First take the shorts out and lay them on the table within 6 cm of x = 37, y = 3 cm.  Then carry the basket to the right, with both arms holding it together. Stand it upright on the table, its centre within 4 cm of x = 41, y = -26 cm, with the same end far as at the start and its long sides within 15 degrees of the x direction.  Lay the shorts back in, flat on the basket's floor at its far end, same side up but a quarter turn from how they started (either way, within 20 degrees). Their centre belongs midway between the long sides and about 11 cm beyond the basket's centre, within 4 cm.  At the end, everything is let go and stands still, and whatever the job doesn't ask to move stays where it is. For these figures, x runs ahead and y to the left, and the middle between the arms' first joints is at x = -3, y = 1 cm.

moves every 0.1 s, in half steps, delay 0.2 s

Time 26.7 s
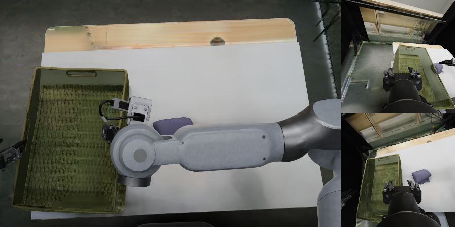C572 R471733314482591538598521495066e575673292 L404733307522575563597478493069e367615197

Re497488508
hold
hold
hold
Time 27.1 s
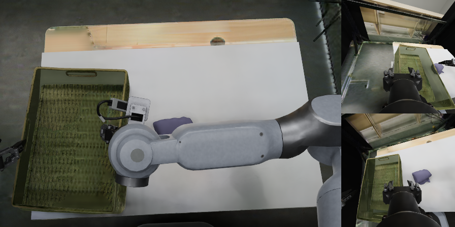C572 R471733314482591538598521495066e574671294 L404733307521575563597478493069e368614197

hold
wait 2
R495520509 L504518516500500500493
R490538517 L508534531500500500493
R492550521500502498492e487494506 L513544541500502500491
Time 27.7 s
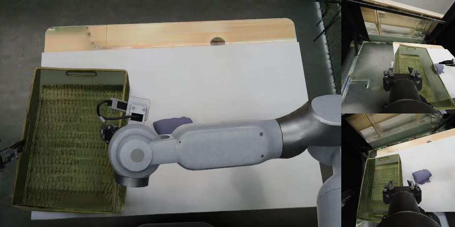C572 R470734314482591538598522495066e574671294 L403734307521575563597478494068e367615198

R492550519500502498492e485490510 L509544541500502500495
R493548523500502498491 L507546539498502500494
R492548521500502498495 L507546539
R492548517500502498494 L506542537500500500494
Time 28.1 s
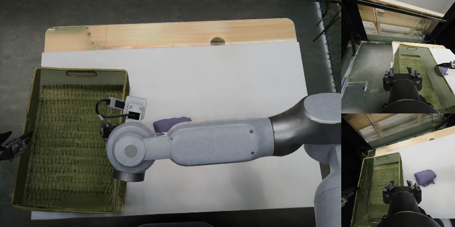C572 R468742318482591538597522494058e571671294 L405742315522574563597477493059e365622207

R492546517 L508540537
R497528510500500500460 L503526522500500500460
R500510504500500500460 L501510508500502500460
R500502500500500500460 L498502500500500500460
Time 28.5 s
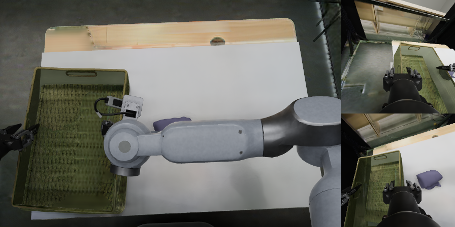C572 R466751322483591538597521493047e569673293 L407749322523574563597477492048e365629216

R502502500500500500477 L502500500500500502476
R502500500500500500486 L500500500500500502490
R502500500500500500486e498494504 L502500498500500500490
R502500500500500500486 L502500498500500500490
